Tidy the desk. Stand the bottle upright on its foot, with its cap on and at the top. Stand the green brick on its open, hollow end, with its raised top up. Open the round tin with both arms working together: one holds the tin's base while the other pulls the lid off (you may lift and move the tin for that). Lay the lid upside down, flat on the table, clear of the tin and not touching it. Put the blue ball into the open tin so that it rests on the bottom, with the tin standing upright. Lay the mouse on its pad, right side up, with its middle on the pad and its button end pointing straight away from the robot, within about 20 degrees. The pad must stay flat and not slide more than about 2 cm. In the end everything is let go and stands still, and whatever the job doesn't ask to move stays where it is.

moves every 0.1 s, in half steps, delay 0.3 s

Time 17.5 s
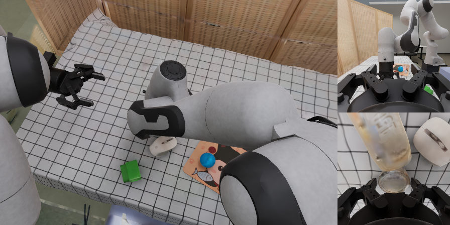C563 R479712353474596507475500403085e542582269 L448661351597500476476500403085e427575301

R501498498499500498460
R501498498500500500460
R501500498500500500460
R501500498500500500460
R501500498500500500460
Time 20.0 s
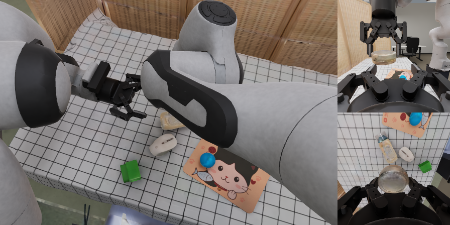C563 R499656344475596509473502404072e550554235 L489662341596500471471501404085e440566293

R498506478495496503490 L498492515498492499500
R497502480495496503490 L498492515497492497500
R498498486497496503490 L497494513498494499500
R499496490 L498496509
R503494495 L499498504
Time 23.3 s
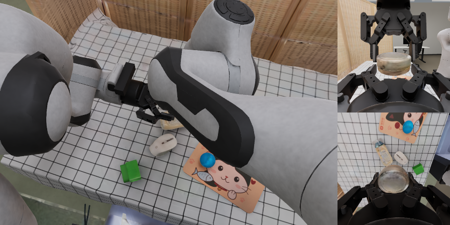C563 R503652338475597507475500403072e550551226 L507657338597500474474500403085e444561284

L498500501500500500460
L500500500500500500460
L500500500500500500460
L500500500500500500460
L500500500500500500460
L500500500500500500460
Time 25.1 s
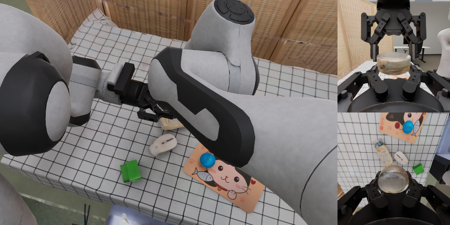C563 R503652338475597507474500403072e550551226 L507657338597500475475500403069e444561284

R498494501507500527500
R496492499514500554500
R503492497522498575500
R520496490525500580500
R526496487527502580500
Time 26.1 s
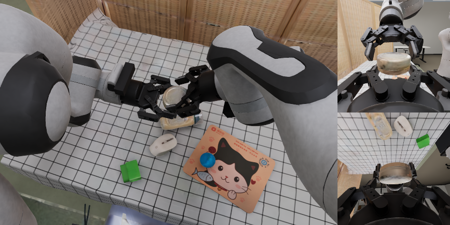C563 R500650340423560519474497404085e554552228 L507657338597500475475500403069e444561284

R503504495528500590500
R501508498529502592500
R502508501521502565500
R504506507515502540500
R502496508509500518500
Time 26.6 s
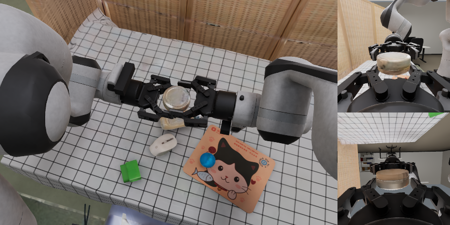C563 R500649338403506524475498403085e561557241 L507657338597500475475500403069e444560284

R500492508503502505500 L500494500
R502492508 L502494499
R502494506 L502494499
R501496502
hold
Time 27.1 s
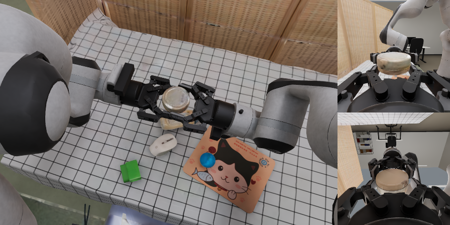C563 R501651338405483524475499403085e567564252 L507657338597500475475499403069e444561284

hold
hold
hold
hold
hold
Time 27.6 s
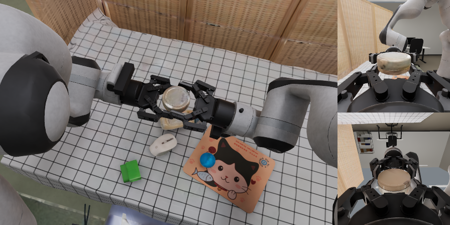C563 R501650339405482525475499403085e567564252 L507657338597500475475499403069e444560284

R499502496502500499460
R499502496500500500460
R499502496500500500460
R499502496499498498460 L501504498
R499502496499498498460 L501504498
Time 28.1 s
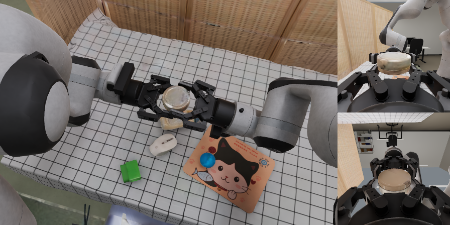C563 R501650339405482525474500403077e568564252 L507656338597500475475500403069e444560284

R499502496499498498460 L501504498
L501504498
L501504498
L501504498
L501504498
R499498496 L501506498
R499494498 L501508498
R498486499 L501514498
R498478499 L501520498
R498470499 L501526498
R498464501 L500534500
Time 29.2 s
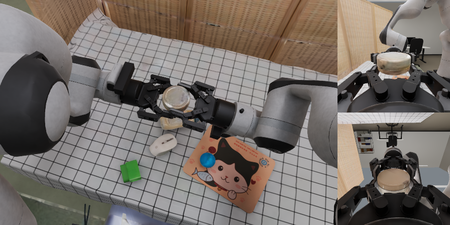C563 R501650339405482525474500403073e568564252 L507657338597500475475500403069e444561284

R498458501 L500546500
R497454503 L501556502
R526458497492496502490 L482572509502500506490
R556468493484492500490 L461582519503500510490
R580486491479484485490 L428592540506498521490
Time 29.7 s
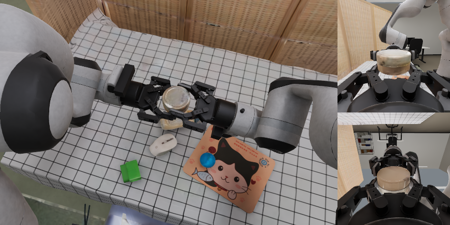C563 R501649338404484525475500403073e567563250 L507658337597499474474500403069e444562286

R594498494478476473490 L399598558508496531490
R590508503481466453490 L373604573512494544490
R579514516484458438490 L358604581514494552490
R569520525485454427490 L356602582515496556490
R564524531488452423490 L360600581515496556490
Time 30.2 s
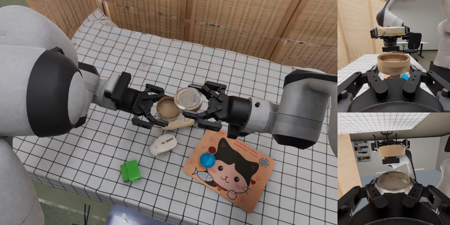C563 R511648336402496518483493402073e568561246 L499672339596508473473500404069e445566292

R563532533489452420490 L378602572511496551490
R565538532489452418490 L395608563507496544490
R569546535488454416490 L418610551505496534490
R574554538488454416490 L436612540503496526490
R584562542490458416490 L454608529501496518490
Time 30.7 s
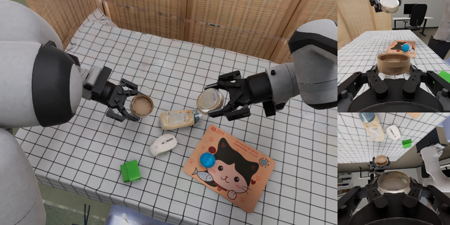C563 R525653337411543488508488401073e567560246 L476689350588540476473502404069e443569296

R590566544490460416490 L464602522501496512490
R602572547496464414490 L475586521502496508490
R610576549502466413490 L480570524502494506490
R621578549510470413490 L482548527503492503490
R624580548516470413490 L485530529503490503490
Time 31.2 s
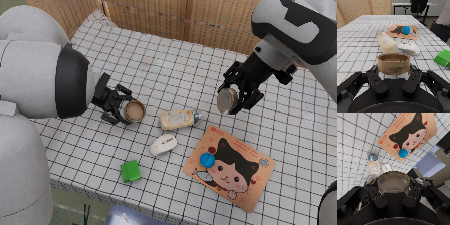C563 R541662341455583466526476407073e562564252 L469705353582551475471499404069e445576302

R628578545525472417490 L484518527505490503490
R626576537532472419490 L484514527505490503490
R621574526540472423490 L484512525505490503490
R616568517546472426490 L484514525503490503490
R606560509549472429490 L486512518502490501490
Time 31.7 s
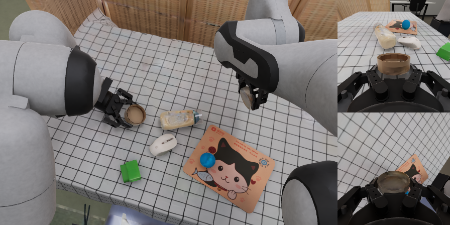C563 R563675352514596475531472409072e556567257 L468711353582551473470498405069e445581306

R600554502552470432490 L491508513501494502490
R589544499554472438490 L495506505
R565532495541480458490
R564532499539480459490
R551518505529488469490
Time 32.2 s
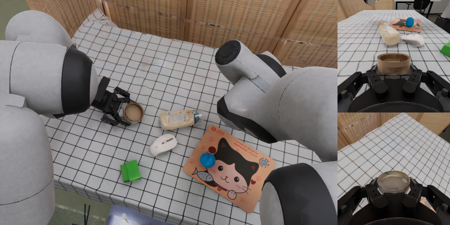C563 R583687360560579514541485410072e550567257 L466712356582552478474500403069e444581306

R556530514534486466490
R559542519539482461490
R559562519538484463490
R556576516534488464490
R542578518526494472490
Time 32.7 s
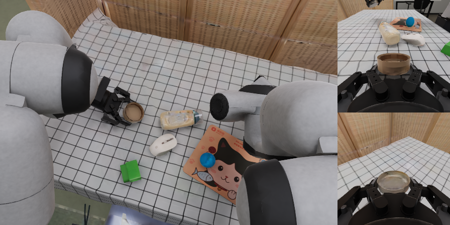C563 R591693360571558540552495415072e545571260 L466712356582553478474500403069e443581307

R529572525520496480490
R523554533515498486490
R519538534513498488490
R519516534511500489490
R518506528510500491490
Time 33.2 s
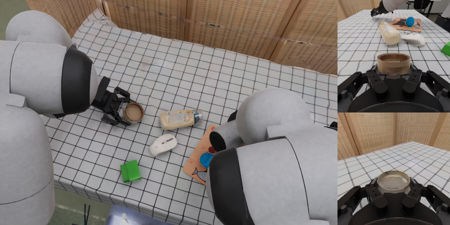C563 R596709358574543552558498418072e539582269 L466712356582553478474500403069e443581307

R516506523508500492490
R515506519508500492490
R517506516508500492490
R517506516508500492490
R514506515507500494490
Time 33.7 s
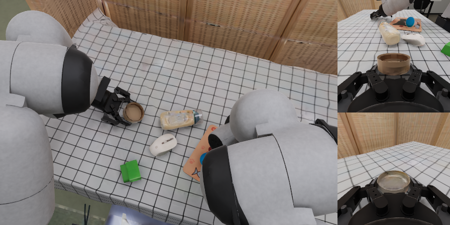C563 R597712360575540553558499419072e537587271 L467712356582553478474500403069e444581307

R509504510
R506504507
R505504505
R505504505
R505504503
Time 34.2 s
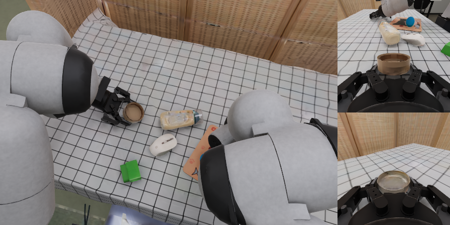C563 R598712362576537554558500419072e537588272 L466712356582553478474499403069e444581307

R505504503499500498514 L502500499499500498516
R504504501500500500512 L500500500499500498516
R504504501500500500512 L500500500499500498516
R504502501500502500506 L500500500499500498511
R504500499
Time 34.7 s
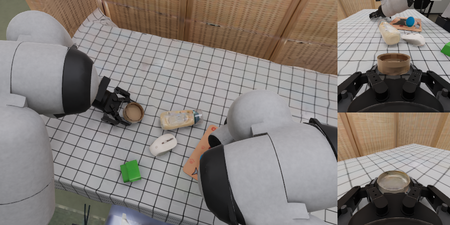C563 R598712362576536554558500419072e537589272 L466712356582553478474499403069e444581307

R504500499
R504500499
R504500499
R504500499
R504500499
R504500499
R504500499
R504500499
R504500499
R504500499
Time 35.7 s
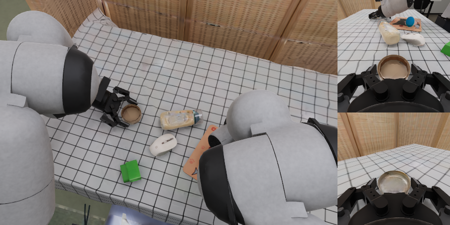C563 R598713362576536555559500419085e537589273 L466713356582553478474499403085e444581307

R504500499
R504500499
R504500499
R504500499
R504500499
R493482489 L488478503
R481462482 L477454506
R459438470497502503500 L452426500500498508500
R437416459494502508500 L433404491498496515500
R408396444488504516500 L412382472493490529500
R389386432481504524500 L400370450489486538500
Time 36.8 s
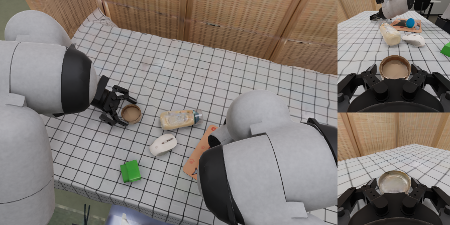C563 R597712363575536555559500419085e537588272 L465711357583552478475500403085e443580306

R366390424474504534500 L388368422489478553500
R352396417468502544500 L385372404490472565500
R341410414463502549500 L388374391492466570500
R334420414462500552500 L392374384494462570500
R332436412460498552500 L396374383499458566500
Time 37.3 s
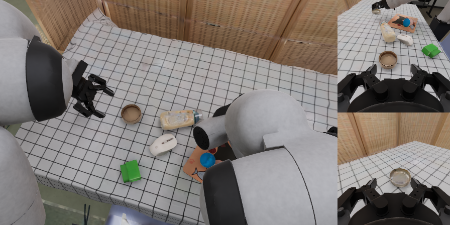C563 R579701358571548551558501419085e536575262 L445693355571567479482489402085e438566291

R330448415461498554500 L399378386507456564500
R333464416461496554500 L405384393512456561500
R336472420461496554500 L407390401518456559500
R339484425462496553500 L412398410520460559500
R342490428464496553500 L416406417521462556500
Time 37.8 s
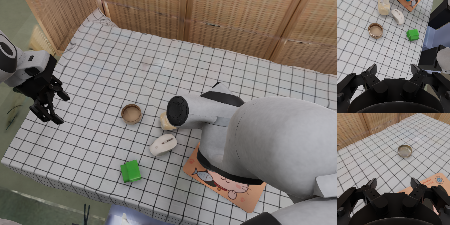C563 R546691348552578536555501417085e540562247 L418671337535592483511478403085e428550252

R349498437466496552500 L451438439517474539500
R353504444468496550500 L483468459512484522500
R362508456471496547500 L506494476507494511500
R368516463473496545500 L512508484503498505500
R411512478482494532500 L511512489
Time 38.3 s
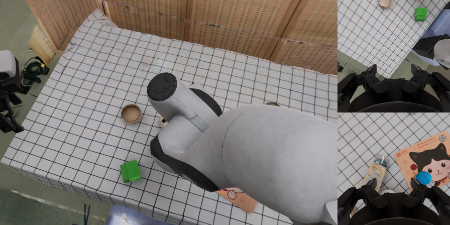C563 R514692335522596514554499416085e540560244 L399653324506600495538493408085e426552218

R452506492489494520500 L510510491
R482496501494496510500 L509504495
R495490503498496507500 L506500498
R497484503500496506500 L503498503
R494484500499494504500
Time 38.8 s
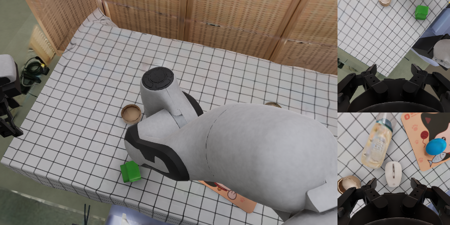C563 R495696328502600500554499416085e539562247 L400653321503600495540494408085e427553214

R496484499
R497486497
R500490494
R504492493
R507494494
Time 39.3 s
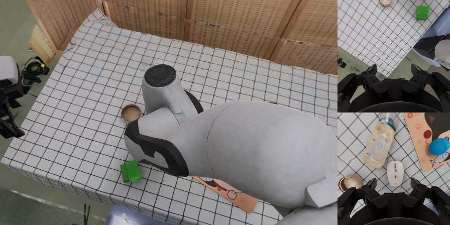C563 R494695329500600500555500417085e539562247 L401653321503600498539497408085e427554211

R506496492
R506500492
R504500493
R504502493
R503502495
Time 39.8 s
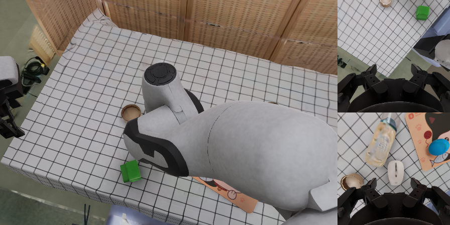C563 R494694330500600500556500417085e540562247 L401653321503600498539497408085e427554211

hold
hold
hold
hold
hold
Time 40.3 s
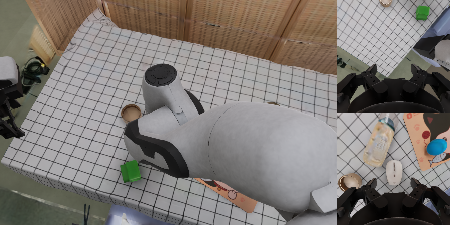C563 R494694329500600499556499417085e540561247 L400653321503600498540497408085e427554212

R500524500
R499550498
R498568499
R497580503
R494584510
R495582514
R496574516
R494566518
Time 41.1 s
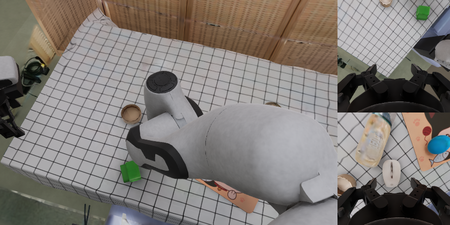C563 R495701326500600498556498417085e539563249 L400653322503600498539497408085e427554212

R493548519506500498500
R491532519506500498500
R489520522506500498500
R490514523508500498500
R490514523508500498500
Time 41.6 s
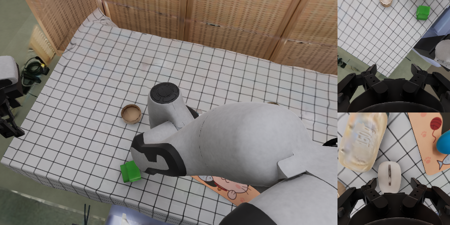C563 R496711325499600497556498417085e538567254 L400653322503600498539497408085e427554212

R491514521506500498500
R493514519
R493512514
R496510509
R499504504
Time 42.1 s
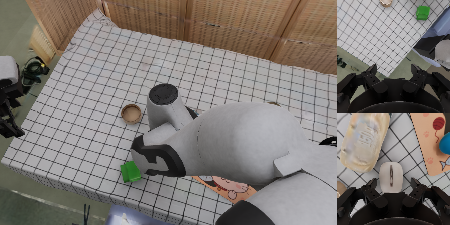C563 R495711326500600499556499417085e537568255 L400653322503600498540497408085e427554212

hold
hold
R502496499
R501496498
R501496498
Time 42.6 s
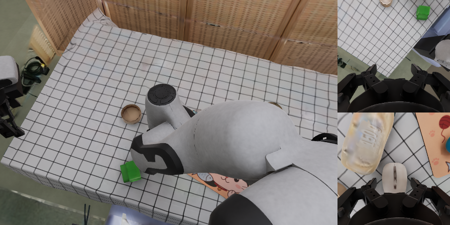C563 R494713328500600499556500417085e536570257 L400653322503600498540497408085e427554212

R501496498
R501496498
R501496498
R501496498
R501496498
R501496498
R501496498
R501496498
R501498498
R501500496
R503500495
R503500495
R503500495500500500460
R503500495500500500460
R501500496500500500460
R501500498500500500460
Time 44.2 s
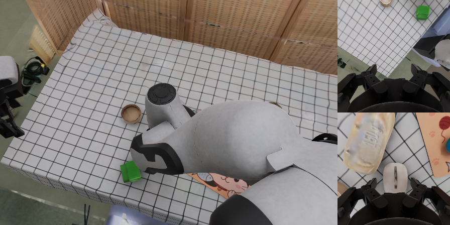C563 R494713328500600500556500417083e536570256 L400653322503600497539497408085e427554212

R499500498500500500460
R499500498500500500460
R500500500500500500460
R498500501500500500460
hold
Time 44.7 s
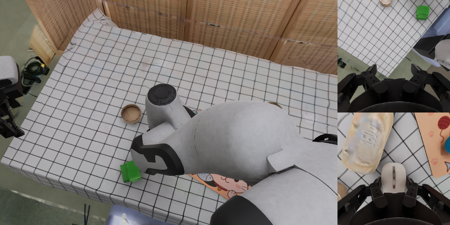C563 R494713328500600500556500417058e536569256 L400653322503600497539497408085e427554212

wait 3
R504460499500498500490
R510420497500496500490
R534384489500488500490
R558360478500482500490
R594356465498472501490
R619364450496464501490
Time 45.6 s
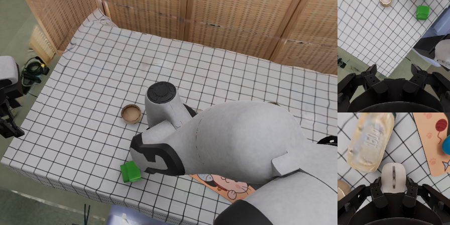C563 R495708328500600500557500418058e538567253 L400653322503600497539497408085e427554212

R643390439496456501490
R656414432497450503490
R660454426497448503490
R662486426497446503490
R653524430499448502490
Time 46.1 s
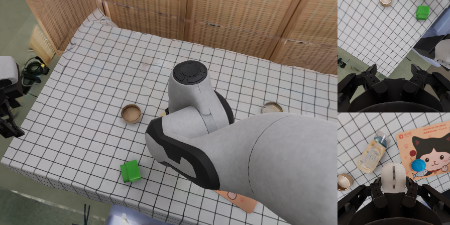C563 R513685325501600501572500431058e547555236 L400653322503600497539497408085e427554212

R643552437499450504490
R620578452502454506490
R602592463502460506490
R574600476503468505490
R555606489503476503490
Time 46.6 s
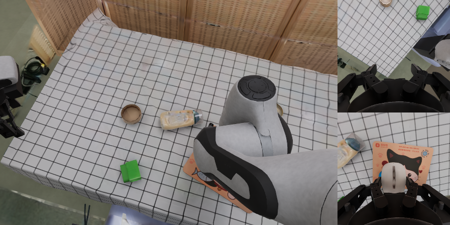C563 R541684314502600499589497454058e553550222 L400653322503600497539497408085e427554212

R533600499501484504490
R520596507501488502490
R512580513501492502490
R508570516502494501490
R508546521
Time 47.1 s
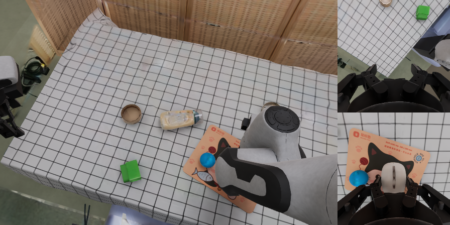C563 R557702306501600499596499472058e556552231 L400653322503600497539497408085e427554212

R508528523
R511516524
R511510524
R511508524
R510508522
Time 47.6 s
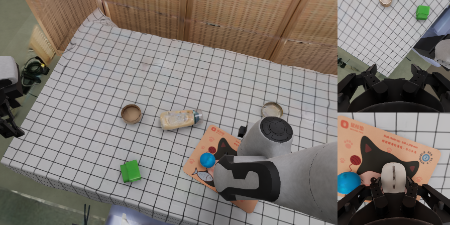C563 R557711305500600499596500473058e557556240 L400653322503600497539497408085e427554212

R509510518
R506508513
R502508508
R501504502
hold
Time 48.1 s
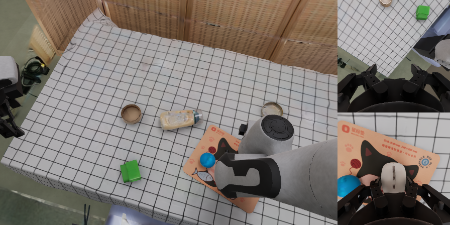C563 R558711307500600500597500475058e557557241 L400653322503600497539497408085e427554212

hold
hold
R499500498500500500527
R499498498500500500527
R499498498500500500527
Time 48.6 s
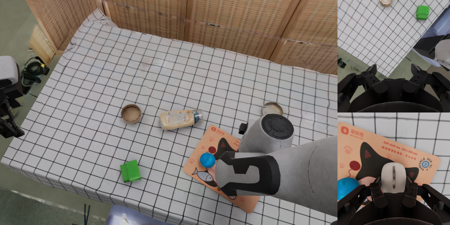C563 R558712308500600500597500475058e558557243 L400653322503600497539497408085e427554212

R499496498500500500519
R499474498500500500510
R499452498
R491418498500506500500
R482388496498512501500
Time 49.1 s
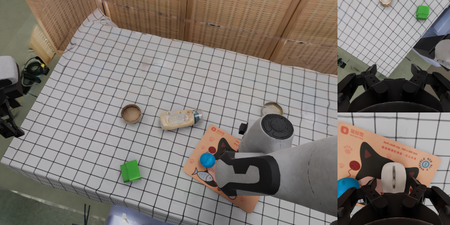C563 R558712308500600500597500475084e558557242 L400653322503600497539497408085e427554212

R458370497498530501500
R435364499498546501500
R403382501498568501500
R380406501497582503500
R366458503497592503500
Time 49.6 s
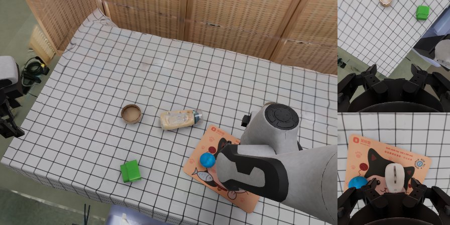C563 R557700311501600501595500469085e556553233 L400653322503600498539497408085e427554212

R364502503495598503500
R404518499495572503500
R445518496493544504500
R479510499494522502500
R492502502496514501500
